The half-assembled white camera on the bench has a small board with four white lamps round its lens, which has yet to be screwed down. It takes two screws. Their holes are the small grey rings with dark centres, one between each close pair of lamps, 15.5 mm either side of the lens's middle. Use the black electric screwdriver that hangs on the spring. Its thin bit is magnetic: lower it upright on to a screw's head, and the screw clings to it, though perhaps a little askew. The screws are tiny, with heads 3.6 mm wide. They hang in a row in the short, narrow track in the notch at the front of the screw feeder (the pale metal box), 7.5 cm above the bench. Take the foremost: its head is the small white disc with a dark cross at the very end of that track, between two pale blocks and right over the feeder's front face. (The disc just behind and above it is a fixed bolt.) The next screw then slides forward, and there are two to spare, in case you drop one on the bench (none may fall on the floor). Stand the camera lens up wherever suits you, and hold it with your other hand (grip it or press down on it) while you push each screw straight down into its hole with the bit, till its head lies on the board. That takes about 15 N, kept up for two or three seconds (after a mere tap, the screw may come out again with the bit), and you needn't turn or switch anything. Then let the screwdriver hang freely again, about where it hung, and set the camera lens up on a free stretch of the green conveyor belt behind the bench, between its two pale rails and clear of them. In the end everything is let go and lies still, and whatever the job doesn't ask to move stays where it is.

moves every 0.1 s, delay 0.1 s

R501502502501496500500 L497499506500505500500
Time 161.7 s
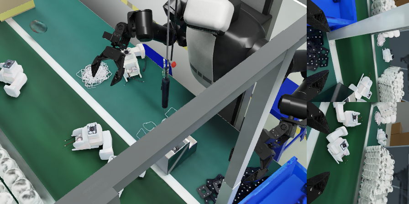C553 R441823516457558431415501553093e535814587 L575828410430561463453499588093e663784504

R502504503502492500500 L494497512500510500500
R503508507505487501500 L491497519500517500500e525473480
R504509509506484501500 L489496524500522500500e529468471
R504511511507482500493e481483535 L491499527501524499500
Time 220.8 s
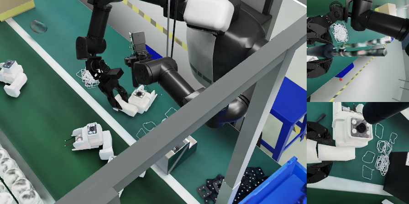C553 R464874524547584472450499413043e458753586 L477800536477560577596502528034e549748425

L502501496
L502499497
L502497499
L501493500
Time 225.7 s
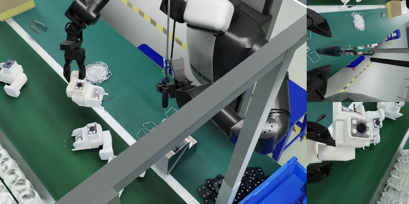C553 R404845536488585448403500523043e474748612 L515812510478563574596500528071e586752403

R465494504499522501490 L500494495
R463494504499522501490 L500498500
R463494504499522500490
R463496506500522500490
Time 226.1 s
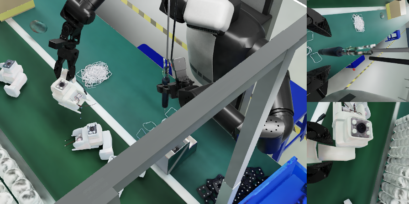C553 R390844539471584454415500553043e470746608 L516810508477563574596501529073e589750402

R464497507500522501490
R471497505500517501490
R478497502500511500490
R487496499499505500490
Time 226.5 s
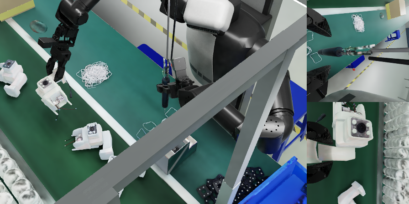C553 R378844542460584464433499574043e466743602 L516810508477563574596502529073e589750402

R493496498
R497497497
R498497497
R498496496
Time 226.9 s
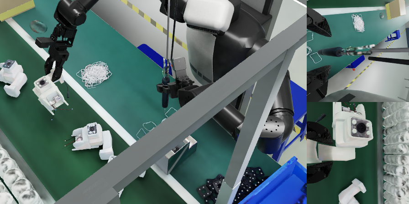C553 R376844542459585466435500576043e464743600 L515810508477563574596502529073e589750402

R498496496
R498497497
R498498498
R499498499
hold
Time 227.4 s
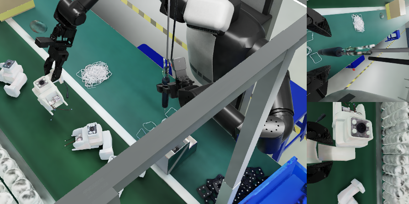C553 R376843542459584465435500576043e464743600 L516810508477563574596502529073e589750402

hold
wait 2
R500509500
R500519500
R502534502
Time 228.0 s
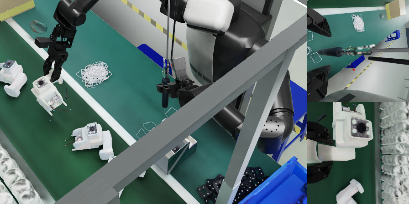C553 R375844541458583464435500576043e464743599 L516810508477563574596502529073e589750402

R503543505502500500490
R504547506
R504548505
R503544505
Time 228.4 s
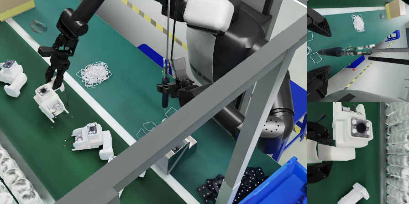C553 R374858540457583464435499576043e461748593 L516810508477563574596502529073e589750402

R503539506
R503528506
R502520504
R500512501
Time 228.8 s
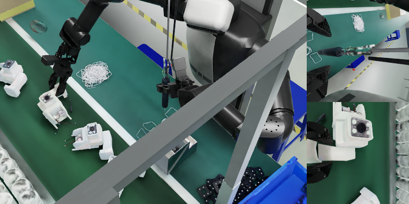C553 R375871541458584465435499576043e458754586 L516810508477563574596502529073e589750402

R500508501
R500504502
R500502502
hold
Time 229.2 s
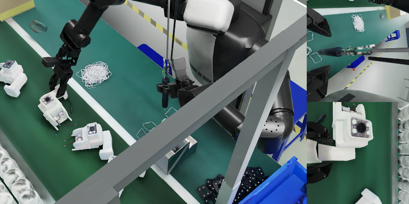C553 R375873541458584465435499576043e458755585 L516810508477563574596502529073e589750402

hold
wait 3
R500500500500500500525
R500500500500500500525
R501500500500500500522
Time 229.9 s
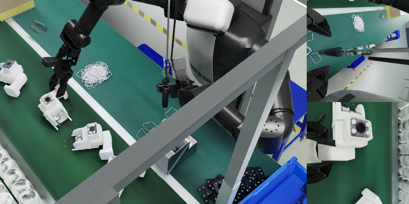C553 R375873541458584465435499576050e458756585 L516810508477563574596502529073e589750402

R502502501500500500511
R501502501
R501502502
R501501502
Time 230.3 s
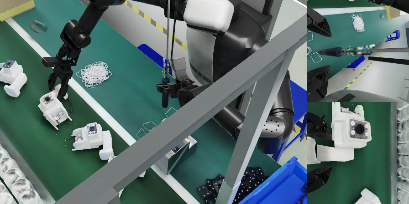C553 R375873541458583465435499576066e458755585 L516810508477563574596502529073e589750402

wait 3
R505492504
R509484507
R511473509
R513467509
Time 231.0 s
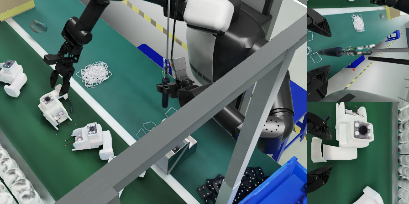C553 R378870544458584466435498576066e460752591 L516810508477563574596502529073e589750402

R514464509499500500505
R514463508499500501505
R510467504498500501505
R507473502
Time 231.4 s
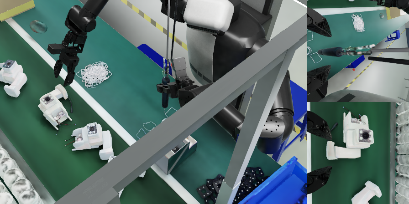C553 R385858550458585467435498576069e467748605 L516810508477563574596502529073e589750402

R502484499
R499492498
R499497498
R499498499
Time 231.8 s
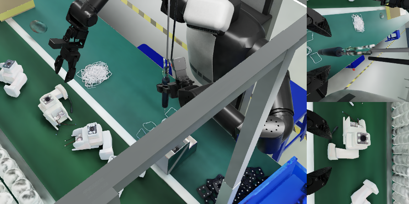C553 R386853550458584465435499576071e471748610 L516810508477563574596502529073e589750402

R499499499
R499499499
hold
hold
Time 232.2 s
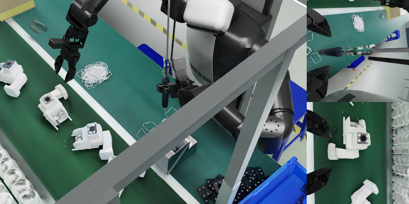C553 R386853550458584465435499576071e471748610 L516810508477563574596502529073e589750402

hold
hold
hold
hold
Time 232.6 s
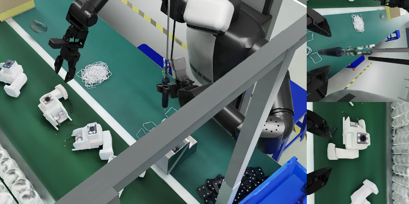C553 R386853550458584465435499576071e471748610 L516810508477563574596502529073e589750402

hold
hold
hold
hold
